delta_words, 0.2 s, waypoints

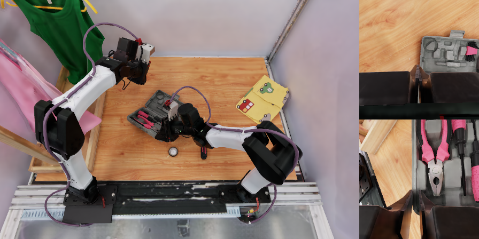R -77 759 324, -86 45 23, 47 55 69, 11. L -140 673 551, 32 74 60, 88 1 -48, 0. Camera 844, 1 88 47, 100 -2 0

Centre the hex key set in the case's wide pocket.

R right 36 up 28 away 44 tipnear 13 cw 6 tipleft 8 close 11 L right 3 up 29 away 2 tipaway 5 tipright 3
